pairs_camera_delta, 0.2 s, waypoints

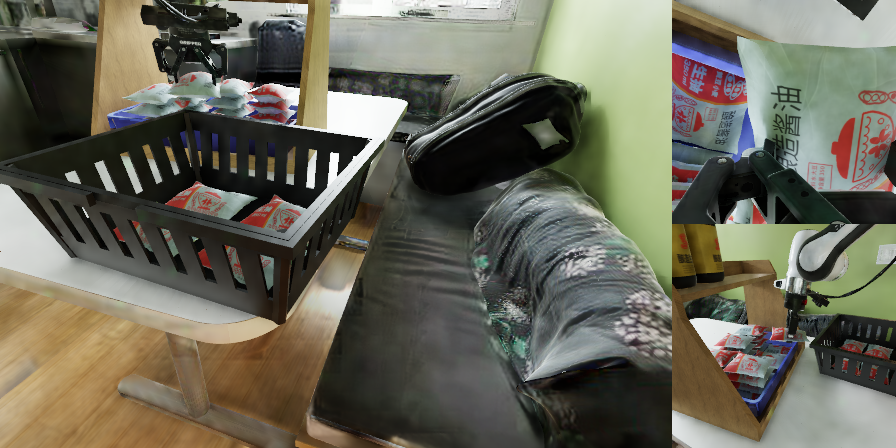R -307 -295 762, -12 75 65, -97 4 -22, 71. Camera 323, 4 -86 -51

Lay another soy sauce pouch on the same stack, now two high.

position x=-15 y=-10 z=+80 rotation rx=-0.2 ry=+12.0 rz=+4.8 grip=-40
